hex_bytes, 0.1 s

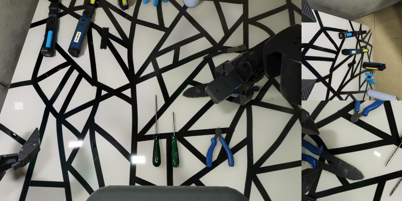R 224 782 240, 0 100 0, -55 0 84, 72. L -336 674 124, 21 56 80, 96 1 -26, 108. Camera 846, -1 97 25, 100 1 0

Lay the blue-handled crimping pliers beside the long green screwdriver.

7C780A7FC8058048B653C800800800800800800000
